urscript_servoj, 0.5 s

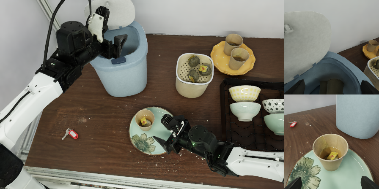R joints 57 103 41 39 0 1, 256 -5 97, 50 77 -39, 84 -55 0, 85. L joints -24 102 92 -8 7 2, 504 156 321, 82 -49 -30, -51 -86 0, 80. Camera -2 7 862, 46 8 -89, 4 -100 -7
servoj([0.9917, 1.7904, 0.7130, 0.6774, -0.0012, 0.0212]) # right
rq_move(26) # right
servoj([-0.4218, 1.7838, 1.6107, -0.1332, 0.1181, 0.0365]) # left
rq_move(39) # left

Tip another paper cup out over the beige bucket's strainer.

servoj([0.9923, 1.9292, 0.8280, 0.6962, -0.0010, 0.0234]) # right
rq_move(25) # right
servoj([-0.4215, 1.7849, 1.6107, -0.1332, 0.1181, 0.0365]) # left
rq_move(36) # left
